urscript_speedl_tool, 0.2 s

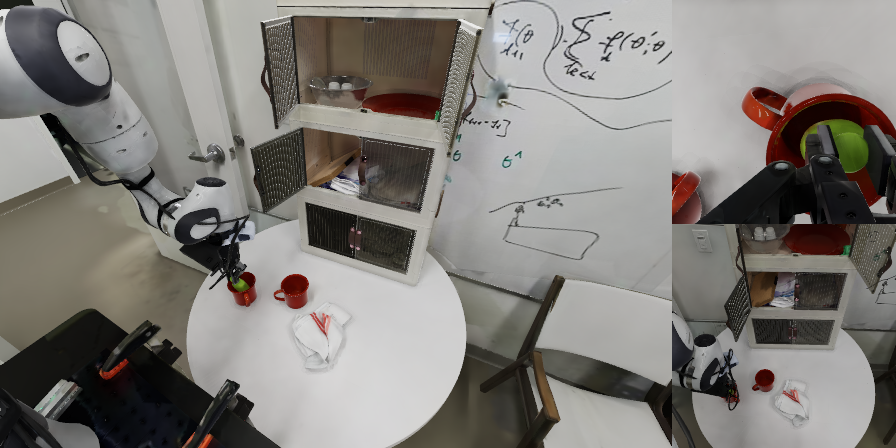R -327 700 604, -3 100 -7, -84 1 54, 22. Camera 821, 0 62 78, 100 0 0

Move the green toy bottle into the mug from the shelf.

speedl(in_tool([-0.001, -0.002, 0.000, -0.01, 0.01, -0.02]), a=5)
rq_move(128)
